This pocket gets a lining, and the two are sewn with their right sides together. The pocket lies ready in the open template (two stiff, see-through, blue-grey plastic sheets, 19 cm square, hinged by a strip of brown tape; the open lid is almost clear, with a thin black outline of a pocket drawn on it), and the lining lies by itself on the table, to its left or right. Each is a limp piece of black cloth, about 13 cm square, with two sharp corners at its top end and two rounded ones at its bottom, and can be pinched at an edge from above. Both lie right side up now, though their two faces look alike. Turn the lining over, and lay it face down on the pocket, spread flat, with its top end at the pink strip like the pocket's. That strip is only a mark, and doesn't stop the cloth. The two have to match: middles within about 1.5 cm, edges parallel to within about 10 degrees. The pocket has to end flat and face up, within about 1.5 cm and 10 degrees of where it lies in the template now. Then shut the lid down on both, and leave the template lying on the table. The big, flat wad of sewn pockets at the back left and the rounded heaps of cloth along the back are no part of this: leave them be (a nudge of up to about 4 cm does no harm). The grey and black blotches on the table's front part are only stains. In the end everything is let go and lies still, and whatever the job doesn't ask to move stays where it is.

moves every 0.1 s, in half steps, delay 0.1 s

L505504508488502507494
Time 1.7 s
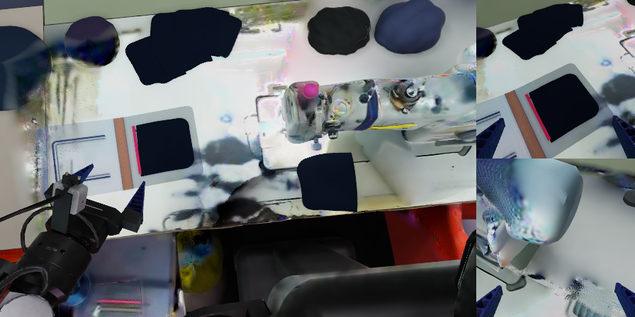C582 R670663285453557568583501556103e671585192 L443662262525557578595501470104e454609151

L512508515479504515494
L533516538466518535490
L545528555455526547493
L567530574475546550490
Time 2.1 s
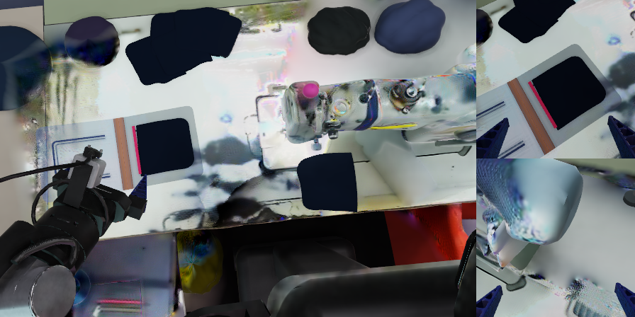C582 R670663285453557568583501556103e671585192 L446666269515578561591513461092e442598162

L568534579494558551494
L568532572517564544490
L566528564531572537493
L568530546541574533490
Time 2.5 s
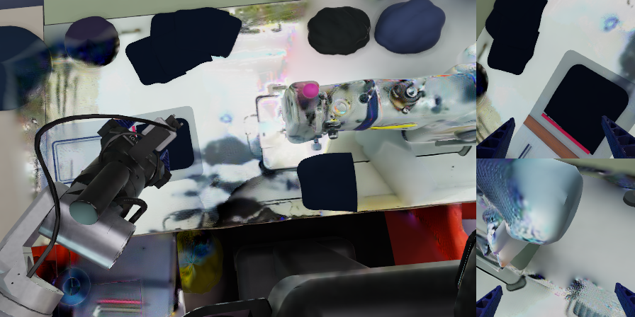C582 R670663285453557568583501556103e671585192 L460672285515577562555545430080e429591184

L563524538548576533494e502548501
L571520512544578528490
L569514497541578529493
L575512468525578523490
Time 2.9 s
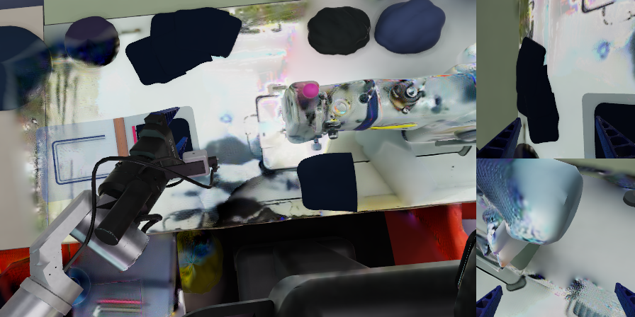C582 R670663285453557568583501556103e671585192 L475675289539560570498576436069e428592190

L580508449510578518494
L574504448500566512490
L544504462494540506493
L544500464492534505500
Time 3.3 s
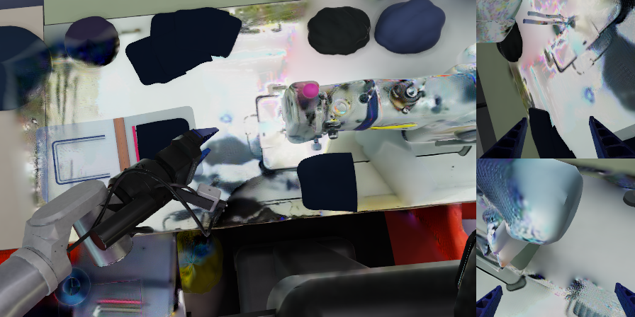C582 R670663285453557568583501556103e671585192 L490676279561562548465576446057e427583203

L538502467492530505500
L561504456489540502494
L587510439483550504494
L611518438484552506490
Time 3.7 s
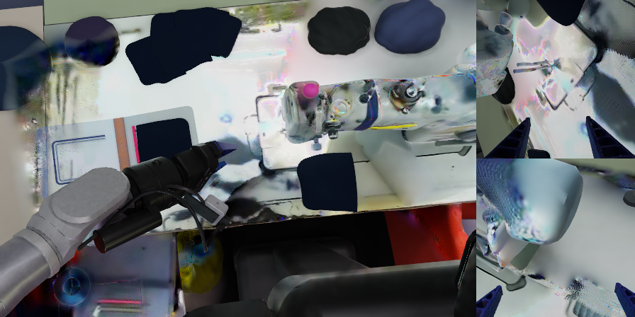C582 R670663285453557568583501556103e671585192 L502678269570567525449571450051e428584211

L623522439486548507493
L632528447492542512490
L630530457499536516493
L633536471508530522495e555574618
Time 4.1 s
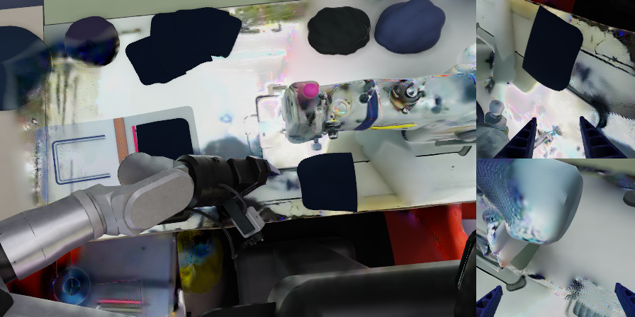C582 R670663285453557568583501556103e671585192 L524684259567574501432562462039e432595227

L641542477515528529500e581606626
L651548495522524540500e624634637
L661546513528520544500e677642647
L652534526526518548500e719606636
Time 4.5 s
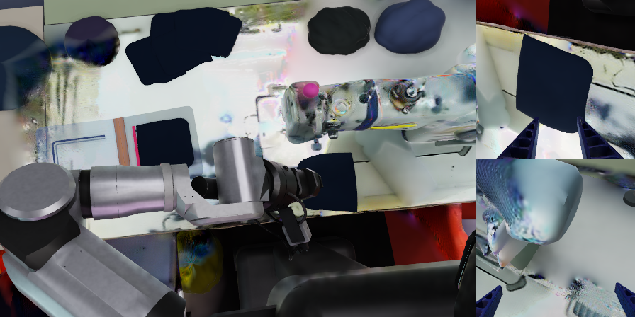C582 R670663285453557568583501556103e671585192 L548694256547588499413545479038e452610248

L623530527518516550500e731548606
L584524528510512544500
L556520524501508539500
L534514522499504528500
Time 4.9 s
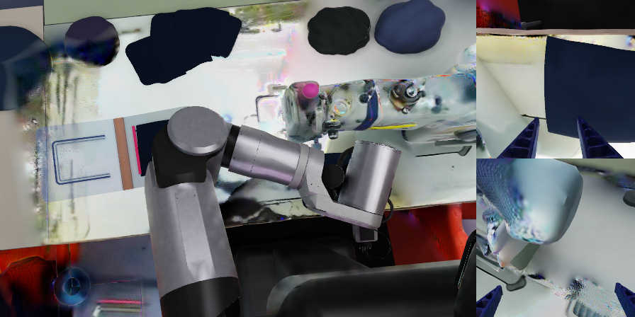C582 R670663285453557568583501556103e671585192 L567699259517599501402517491038e489619265

L522506517498502518500e575454517
L508502510498500511500e538458515
L501500513
L496502502
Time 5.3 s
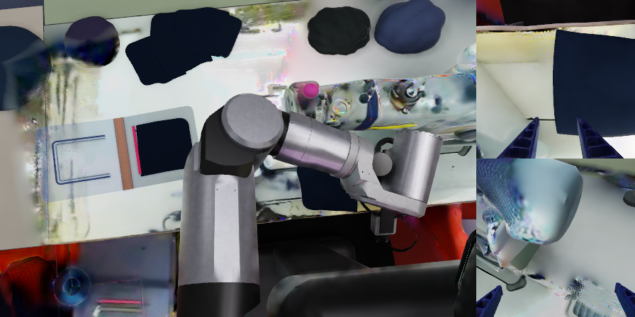C582 R670663285453557568583501556103e671585192 L570700261509600500401509492038e501614268

hold
hold
L497514501
L497528501500500504500
L498548499500498507500e528500497
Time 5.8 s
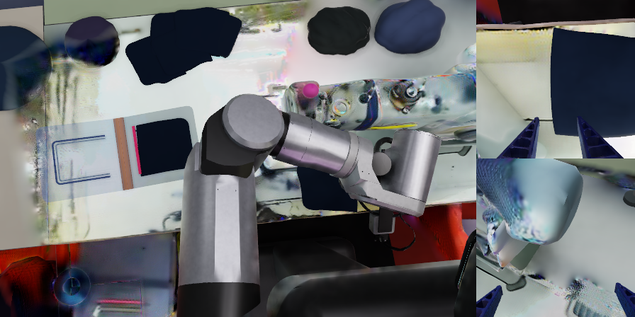C582 R670663285453557568583501556103e671585192 L570703261507600500401507492038e503615267

L498560499502498508500e535504494
L495548504501500506500
L499532502
L501518503
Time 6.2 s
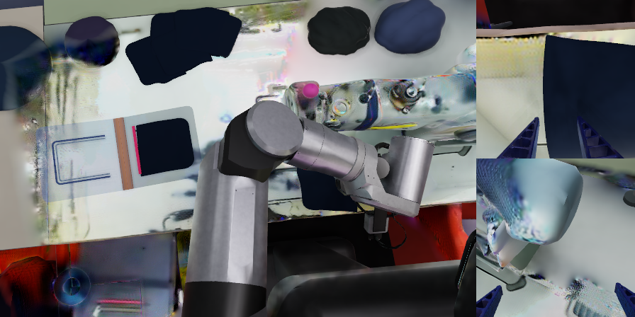C582 R670663285453557568583501556103e671585192 L570712261504600501400504491038e506616266

L501510498
L500506500500498500462
L500504500500498500462
L501504498500500500476e506494502
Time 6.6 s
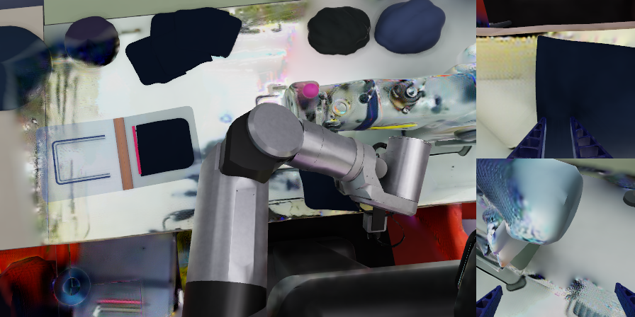C582 R670663285453557568583501556103e671585192 L570713261504600501401504491009e507617266

L496504500499500502492
L496504500499500502492
L497504498500500500492
L497504498
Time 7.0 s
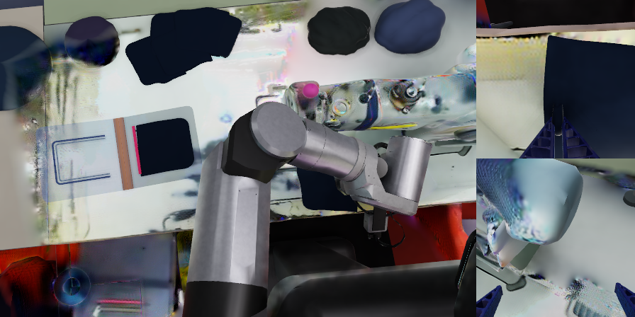C582 R670663285453557568583501556103e671585192 L570713261504600500400504491009e507616266

L497504498
L497502498
L497502498
L497504498
L497504498
L497502498
L497502498
L497504498
L497504498
L497502498
L497502498
L496504500
L487494499
L478484498
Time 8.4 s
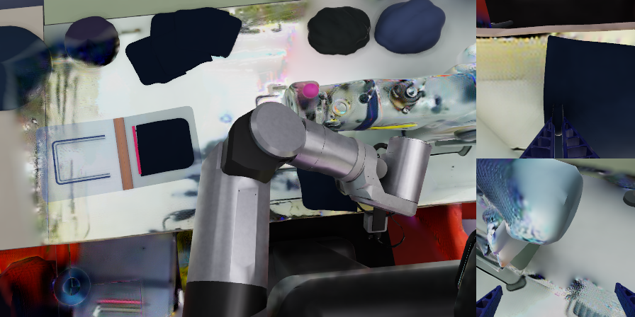C582 R670663285453557568583501556103e671585192 L569713261504600500401504491009e505615267

L458458495501500498492
L447438494502500494492
L436428492502502494492
L434426488500504493492
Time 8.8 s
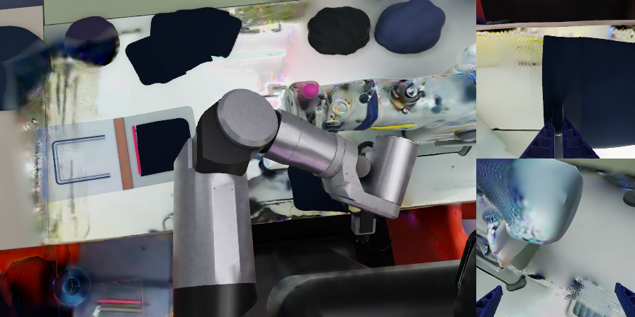C582 R670663285453557568583501556103e671585192 L558702261506600501401506490009e493608269

L432424485499506494492e419428505
L432424485500506496492e421424497
L432426485500510496492
L429428485500512496492
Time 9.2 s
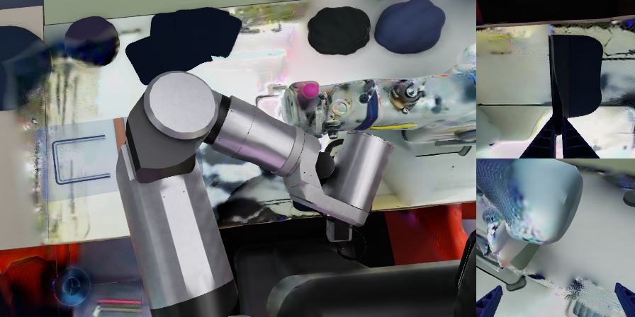C582 R670663285453557568583501556103e671585192 L543688258509600500401509494009e476595268

L425436495501520498492
L422444500501526503492
L419478519501528506492
L416508534501528506492
